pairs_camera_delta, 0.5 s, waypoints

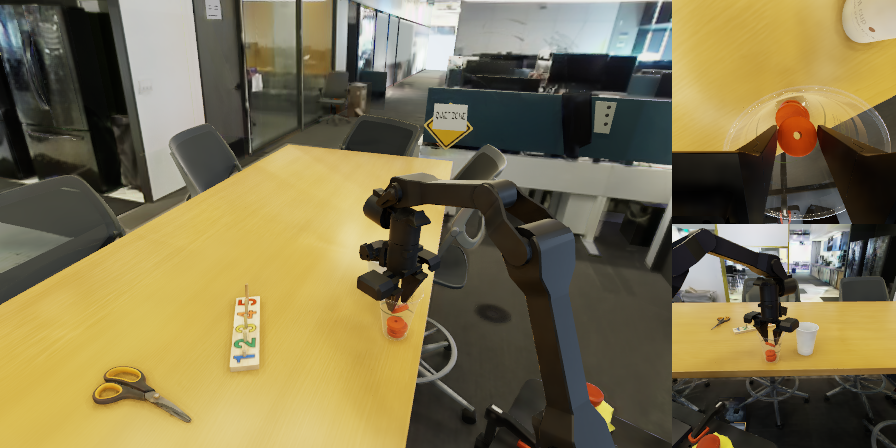R 124 159 807, -3 90 43, 75 -26 61, 33. Camera 559, 3 -91 -42

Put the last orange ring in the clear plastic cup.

position x=+0 y=+2 z=+0 rotation rx=-0.6 ry=+0.3 rz=-0.5 grip=+15
